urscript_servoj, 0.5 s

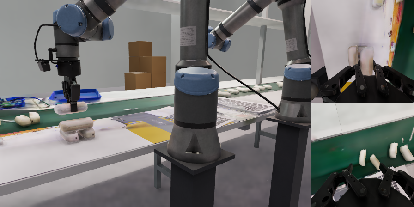R joints -70 -101 -116 -30 74 31, 621 -292 157, 44 -13 -89, -26 -97 1, 87. L joints -41 -91 -126 -54 90 -42, 377 533 101, 0 0 -100, 100 0 0, 39. Camera -425 738 275, 80 -56 -20, -58 -82 0
servoj([-1.2145, -1.7703, -2.0206, -0.5221, 1.2977, 0.5487]) # right
rq_move(0) # right
servoj([-0.7225, -1.5870, -2.1958, -0.9339, 1.5740, -0.7339]) # left
rq_move(141) # left

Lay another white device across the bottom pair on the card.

servoj([-1.2072, -1.9953, -2.0406, -0.2861, 1.2628, 0.6293]) # right
rq_move(254) # left
